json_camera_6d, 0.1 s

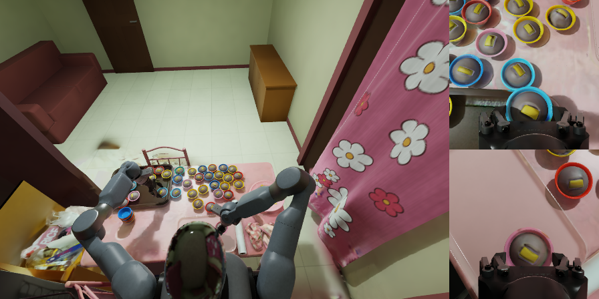R -14 471 1121, -14 60 79, 51 -64 57, 71. L -418 288 1261, 36 59 72, 13 73 -67, 74. Camera 1206, -2 -67 -74
{"right": {"position": [-0.014, 0.471, 1.121], "rotation": [-0.851, -0.479, 0.215, 0.508, -0.644, 0.572], "gripper": 0.071}, "left": {"position": [-0.418, 0.288, 1.261], "rotation": [0.923, -0.335, -0.190, 0.127, 0.731, -0.671], "gripper": 0.074}}

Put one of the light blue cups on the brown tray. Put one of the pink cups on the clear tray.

{"right": {"position": [-0.011, 0.494, 1.142], "rotation": [-0.851, -0.474, 0.225, 0.509, -0.643, 0.573], "gripper": 0.068}, "left": {"position": [-0.484, 0.289, 1.266], "rotation": [0.912, -0.389, -0.130, 0.213, 0.720, -0.660], "gripper": 0.071}}
